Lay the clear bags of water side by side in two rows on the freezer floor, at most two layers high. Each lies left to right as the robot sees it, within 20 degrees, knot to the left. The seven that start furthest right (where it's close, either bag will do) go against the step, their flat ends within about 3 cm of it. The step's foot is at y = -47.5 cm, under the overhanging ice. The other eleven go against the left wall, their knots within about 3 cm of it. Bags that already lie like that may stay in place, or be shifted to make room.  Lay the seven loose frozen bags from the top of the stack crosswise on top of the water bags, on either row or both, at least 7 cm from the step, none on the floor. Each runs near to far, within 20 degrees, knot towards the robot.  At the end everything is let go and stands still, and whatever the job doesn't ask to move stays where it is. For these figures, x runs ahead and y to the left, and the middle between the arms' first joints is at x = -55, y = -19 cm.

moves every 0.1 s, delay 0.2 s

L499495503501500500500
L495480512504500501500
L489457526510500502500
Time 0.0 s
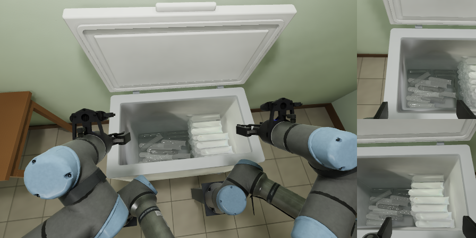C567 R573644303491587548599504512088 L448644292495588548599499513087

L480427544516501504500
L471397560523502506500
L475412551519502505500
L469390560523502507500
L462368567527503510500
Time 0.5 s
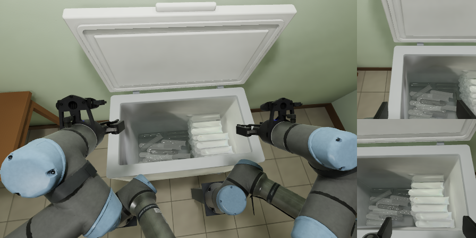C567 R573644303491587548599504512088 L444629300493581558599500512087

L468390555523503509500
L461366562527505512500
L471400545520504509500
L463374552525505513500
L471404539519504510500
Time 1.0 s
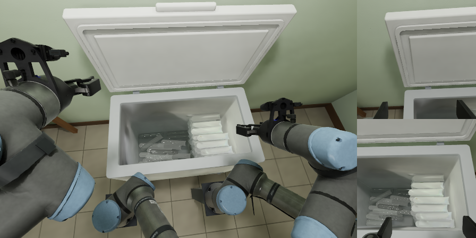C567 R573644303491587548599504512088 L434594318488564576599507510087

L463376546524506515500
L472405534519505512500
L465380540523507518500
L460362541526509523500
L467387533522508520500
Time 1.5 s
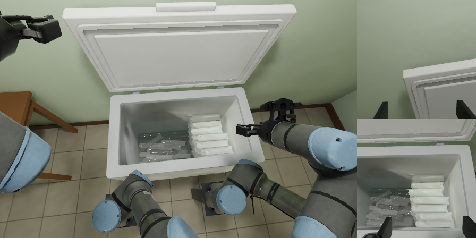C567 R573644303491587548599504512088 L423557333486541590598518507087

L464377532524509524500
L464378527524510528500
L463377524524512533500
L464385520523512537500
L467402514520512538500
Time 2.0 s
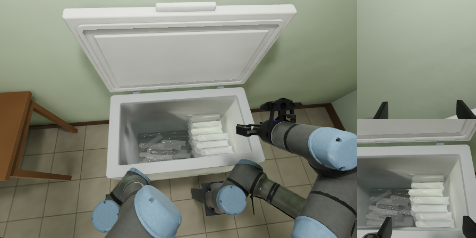C567 R573644303491587548599504512088 L414523342487516598592538506087

L471423509517511537500
L475444504513510535500
L479462501510509530500
L483476500507507525500
L488486499505505518500
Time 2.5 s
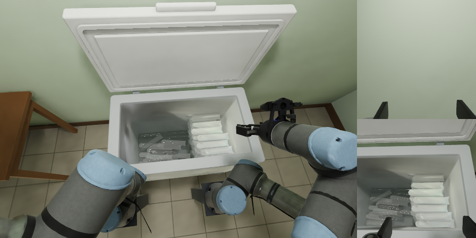C567 R573644303491587548599504512088 L403493346500491600570571507087

L492493499503503512500
L495497500502501507500
L497499500501501504500
hold
hold
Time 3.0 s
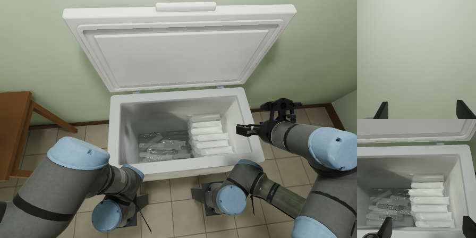C567 R573644303491587548599504512088 L401489346505487599559580507087

hold
hold
hold
hold
L500498498500499501500
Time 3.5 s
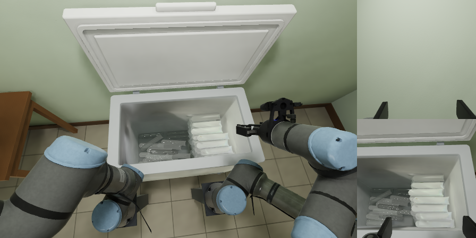C567 R573644303491587548599504512088 L400489346506487599558581507087

L498492493502497505500
L496483485505494511500
L494474475508491519500
L493467465511487528500
L495463457513484536500
L500465450514481544500
L506471447514478551500
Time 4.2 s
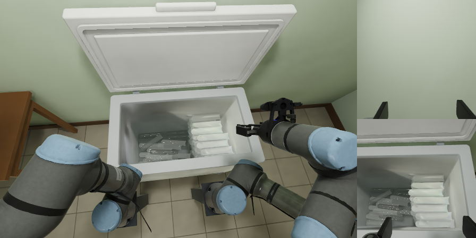C567 R573644303491587548599504512088 L399483341501482598545588516087

L512483447512476558500
L516498450510474563500
L519516455506473567500
L519535462502473569500
L516554469498473570500
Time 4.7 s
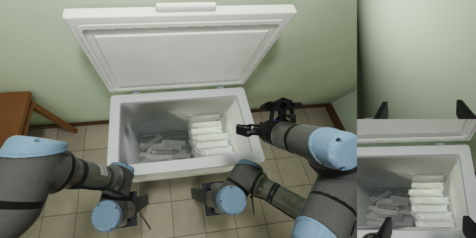C567 R573644303491587548599504512088 L401475325493466594488594533087

L509572477493473569500
L501587482489473567500
L492598486486474564500
L483604488483476559500
L476603488481478554500
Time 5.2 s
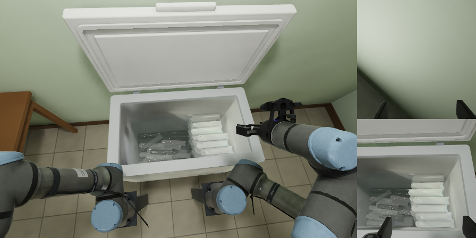C567 R573644303491587548599504512088 L405491316493464593422560517087

L472597488481480547500
L471586488482483540500
L473571488484486531500
L479553490488490522500
L486534493492493514500
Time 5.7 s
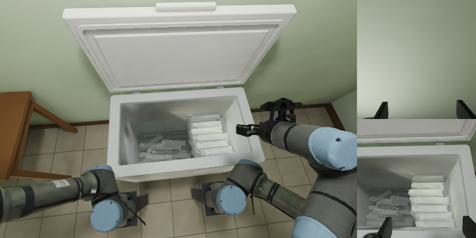C567 R573644303491587548599504512088 L398523312487477597401506488087

L492519496496496508500
L496510498498498504500
L498504499
hold
hold
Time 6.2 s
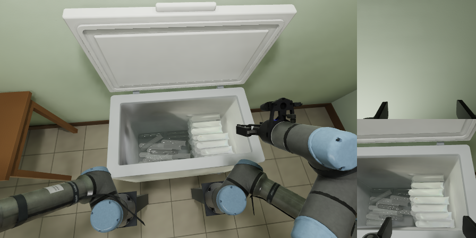C567 R573644303491587548599504512088 L394531310484482597402494482087

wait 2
L512504506498500504500
L541520523493499513500
L578551552483498526500
L573549550484498524500
L588594577472498533500
L565580562477498525500
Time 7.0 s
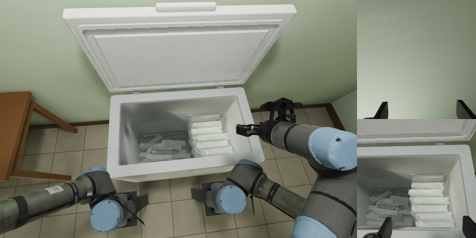C567 R573644303491587548599504512088 L402536315484486598403483482087

L563634585463497531500
L542611567469497523500
L527588550476497517500
L513636559463495518500
L506609544471495513500
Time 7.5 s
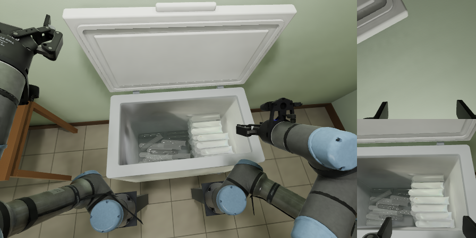C567 R573644303491587548599504512088 L424567338482512598415449491087

L489667550455491516500
L486635535464492511500
L486603524472494508500
L471629514465491507500
L476599508473493504500
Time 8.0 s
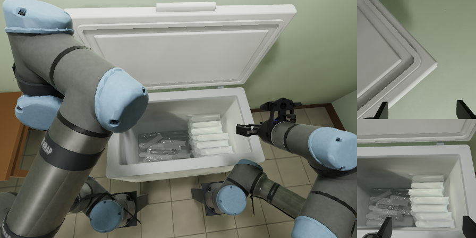C567 R573644303491587548599504512088 L424602350473540588423437505087

L465621500466489504500
L466607494469490502500
L473581493476492502500
L482553494484494501500
L490530496491497500500
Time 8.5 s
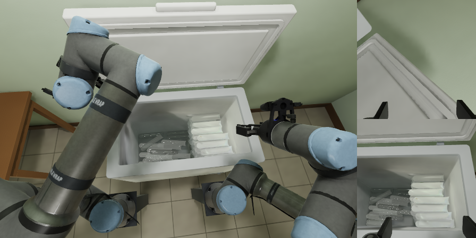C567 R573644303491587548599504512088 L415638352463565566425437520087

L495515498496498500500
L498508499
L499504500
L500502500
hold
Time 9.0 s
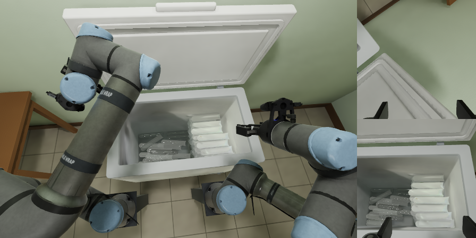C567 R573644303491587548599504512088 L412645351461570560424438522087

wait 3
L508511505498503500500
L526544517492508501500
L553594529483517501500
L549588527484516501500
L570634529477524501500
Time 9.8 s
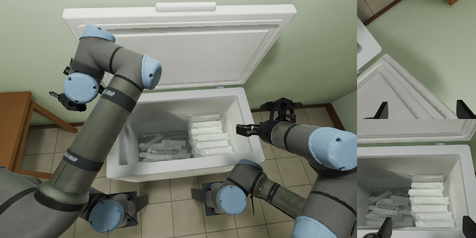C567 R573644303491587548599504512088 L414649352462571559425439525087

L555607520482519501500
L574654513474528501500
L557622506480522501500
L542593501485517500500
L554632488478524500500
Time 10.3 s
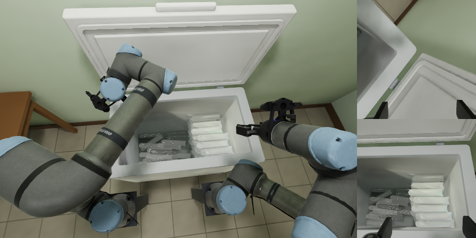C567 R573644303491587548599504512088 L433685360473582550434446553087

L542604487483519499500
L558656467474529498500
L545624470479523498500
L533594474484517499500
L537620453480523497500
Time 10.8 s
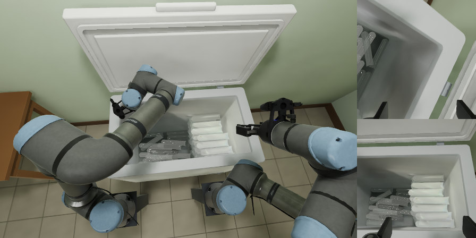C567 R573644303491587548599504512088 L450726357485593534452463579087

L527593461484518498500
L532625436478525496500
L524597447483519497500
L523609430480522495500
L518603424480522495500
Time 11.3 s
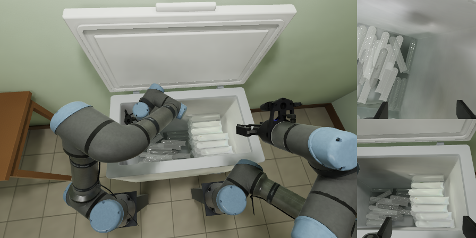C567 R573644303491587548599504512088 L459759344493598518470481593087

L513580439484517496500
L508562448487514496500
L505538466492509498500
L502522479495505499500
L501512489498503499500
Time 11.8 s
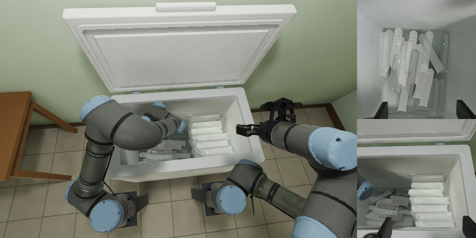C567 R573644303491587548599504512088 L464782327499600503486497599087

L501506495
L501503497
L501501499
L500501499
hold
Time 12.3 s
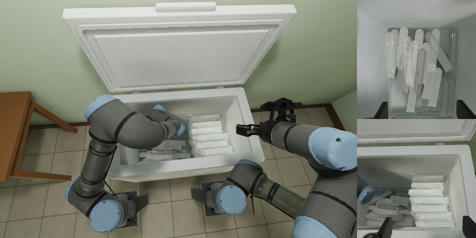C567 R573644303491587548599504512088 L464786323500600500489500599087

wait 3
L501504504
L503516513501497501500
L507535526502494503500
L510559540504489504500
L511585552506485505500
L511610559507482506500
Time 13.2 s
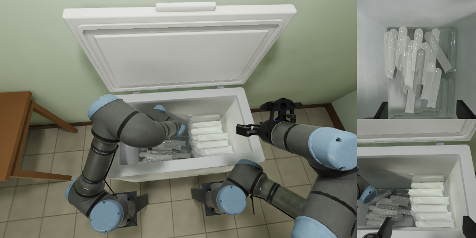C567 R573644303491587548599504512088 L465790325499600501488499599087

L508592547506485505500
L504607547507483505500
L498622543508482505500
L497600533507485504500
L492615530508483504500
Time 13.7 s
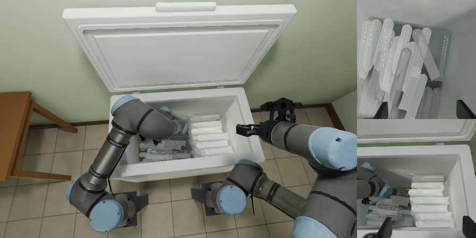C567 R573644303491587548599504512088 L468822342493599507470491595087

L486625524509482505500
L487601517507485504500
L482609511508484504500
L478609505508484503500
L475609500509485503500
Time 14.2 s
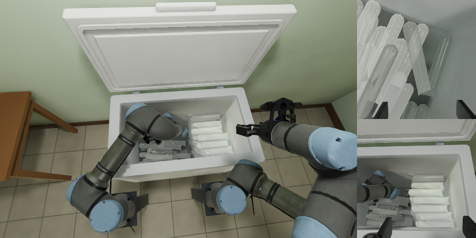C567 R573644303491587548599504512088 L466853349487598513457483588087

L475599496508486503500
L479577495506489502500
L485551496504493501500
L490529497503496501500
L495515499
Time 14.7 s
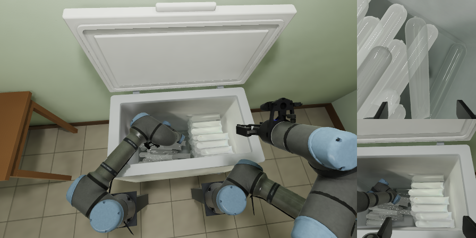C567 R573644303491587548599504512088 L459883349482597518445475580087

L497507500
L499503500
hold
hold
hold
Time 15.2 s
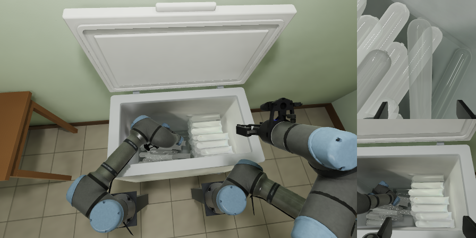C567 R573644303491587548599504512088 L457888349481596519443473578087

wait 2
L499505502500500500481
L499511504501500500481
L498516506501500500481
L497520506
L496522507502500500491
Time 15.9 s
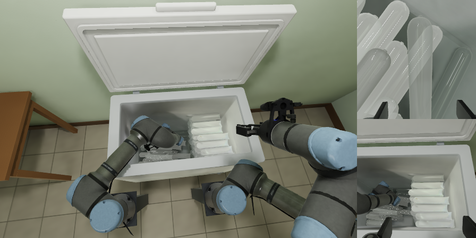C567 R573644303491587548599504512088 L458889349481596520443472577082

L496523507
L496519505
L496519505
L495519505
L495521505
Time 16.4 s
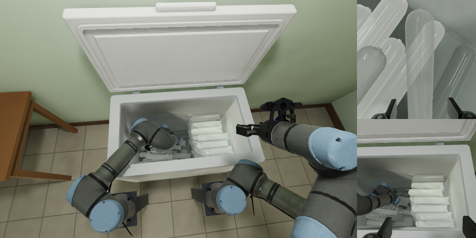C567 R573644303491587548599504512088 L457896351481596522443471577068

L494521505
L494521504
L495520504
L495518504
L496516503
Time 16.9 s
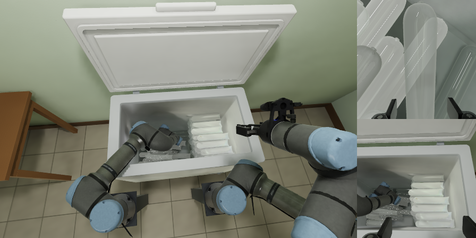C567 R573644303491587548599504512088 L456902353481596522443471577068

L496513503
L496512502
L497510502
L497510502
L497509501
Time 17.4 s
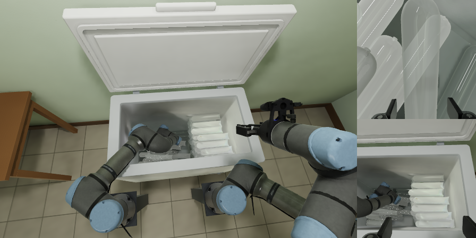C567 R573644303491587548599504512088 L455906354480596522443471577068

L497507501
L497507501
L498507501
L498506501
L498505500500500501485
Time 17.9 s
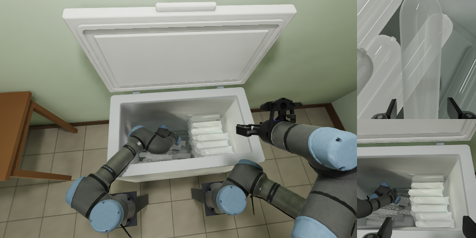C567 R573644303491587548599504512088 L454909354480596522443471577068

L499503500500500501485
L499502499500500500460
L499501499500500500460
L500500499500500500460
L499500499500500500460
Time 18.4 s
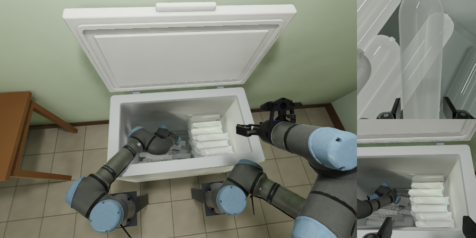C567 R573644303491587548599504512088 L454910355480595522443470577056

L499500500500500500460
L499499500500500500460
L499499501500500500460
L499499501500500500460
hold
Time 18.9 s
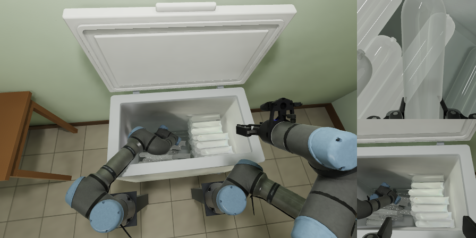C567 R573644303491587548599504512088 L454910354480595522443470577042

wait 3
L500493501
L500487501
L501484501
L502486502
L502490503
L502494502
L502496502
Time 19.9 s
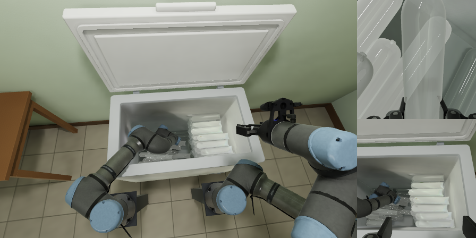C567 R573644303491587548599504512088 L453908354480596522443471577042

L502497502
L502498503
L502498503
L501499502
hold
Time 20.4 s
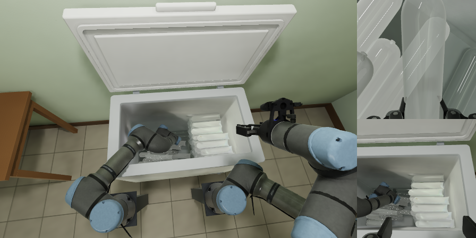C567 R573644303491587548599504512088 L454907354480596522443470577042

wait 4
L499502503502506500490
L498503506503512501490
L498504509505517501490
L497505512506520501490
L497505513506522501490
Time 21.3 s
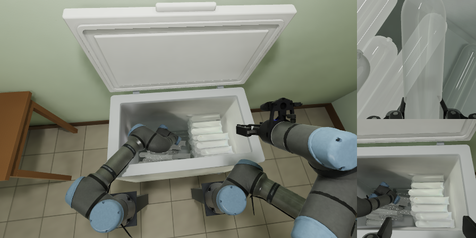C567 R573644303491587548599504512088 L454907356482595525448469580042

L497506514506522501490
L497506514506523500490
L497506514507523500490
L497506514507523500490
L497505514507523500490
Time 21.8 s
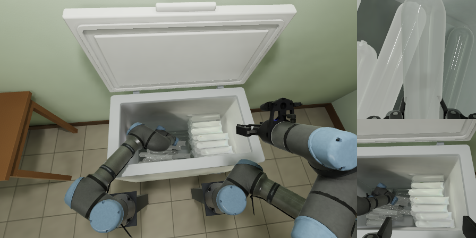C567 R573644303491587548599504512088 L453908359487593534466464587042

L497505514507523501490
L497505514507523501490
L497509510505518501490
L498513506503512500490
L498514503502507500490
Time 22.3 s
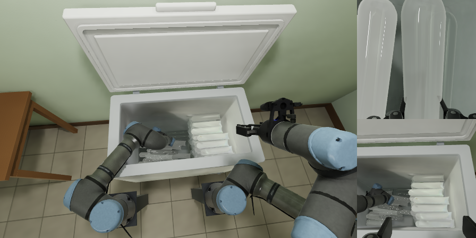C567 R573644303491587548599504512088 L453910364497590543490457589042

L498516499501503500490
L498515498
L498514497
L498511497500500500515
L498508496499500500515
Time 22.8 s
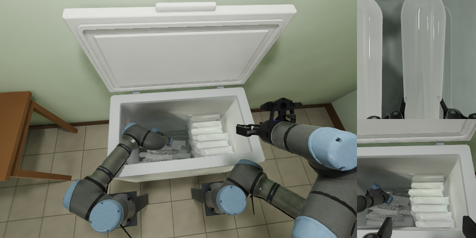C567 R573644303491587548599504512088 L453914366500589546495454589042

L498505496499500500515
L498504496499500500515
L498503496499500500515
L498503496
L498502497
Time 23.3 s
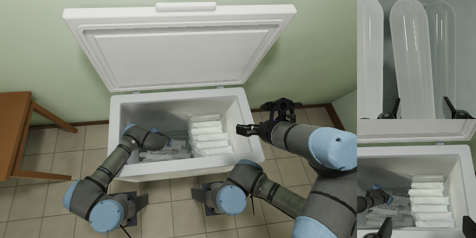C567 R573644303491587548599504512088 L453915366500589545495455589057

L498502498
L499501498
hold
hold
hold
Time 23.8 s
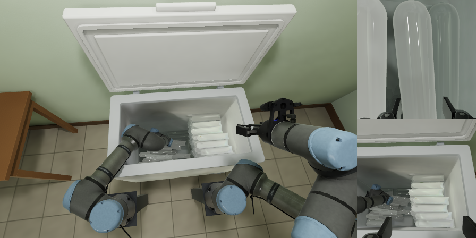C567 R573644303491587548599504512088 L452916365500589545495455589057

L500494498
L500489495
L501483494
L502479493
L502482495
L502481494501500500508
L502480494501500500508
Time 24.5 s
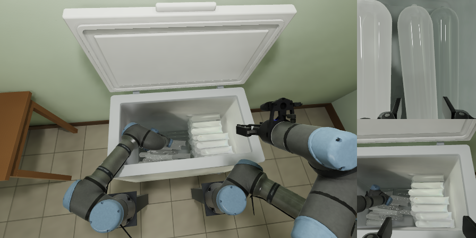C567 R573644303491587548599504512088 L452912362500590544495456590056

L502478494501500500508
L502477493501500500508
L502476493
L502478494
L502478494
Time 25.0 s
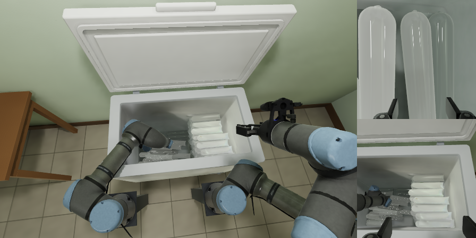C567 R573644303491587548599504512088 L452908360499589545495455589065

L502478494
L502477493
L502477493
L502476492
L503479494
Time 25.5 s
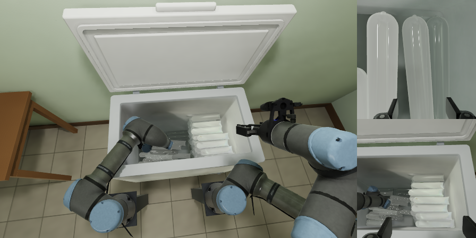C567 R573644303491587548599504512088 L452901357499589545495455589065

L503478493
L503478493
L502477493
L502477493
L502476492
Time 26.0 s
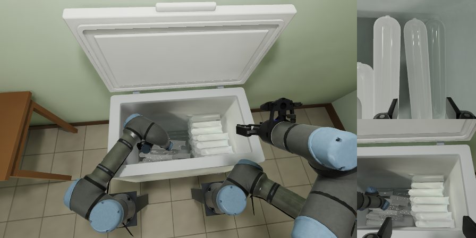C567 R573644303491587548599504512088 L452895354499589545495455589065

L502479494
L502484496
L502489499
L502493501
L502496502
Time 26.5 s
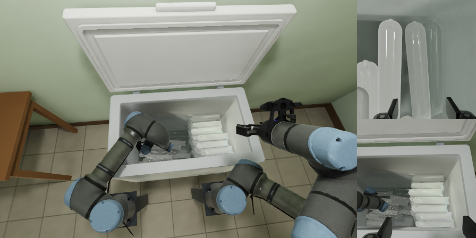C567 R573644303491587548599504512088 L452889351499589545495455589065

L502497503
L502498503
L502498502
hold
hold
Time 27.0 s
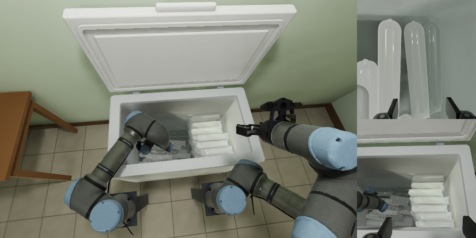C567 R573644303491587548599504512088 L452888351499589545495455589065

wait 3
L504500488496500498500
L516497458488499495500
L529490419478497491500
L537480384468494489500
L531481400473494491500
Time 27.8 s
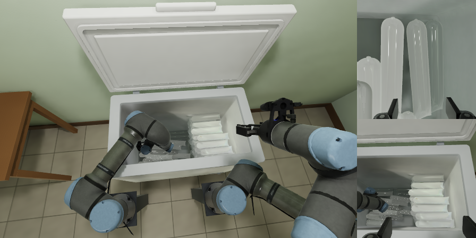C567 R573644303491587548599504512088 L455888346502591540493460591065

L526475394471492492500
L518476412476493494500
L512481436482495496500
L507487458488497498500
L504492477493498499500
